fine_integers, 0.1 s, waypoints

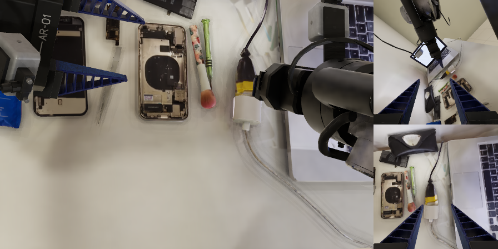R 340 -107 80, 47 -1 -88, -8 -100 -3, 60. L 337 123 192, -13 -98 -13, -68 18 -71, 68. Camera 129 213 708, 23 -27 -94, -7 -96 26
34031,-10684,7969,-30378,1298,-7661,6021,33651,12348,19160,6313,-19103,15868,6773

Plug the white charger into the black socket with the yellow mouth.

33213,-14681,13227,-30273,686,-7743,6120,33620,12384,19227,6317,-19060,15910,6892
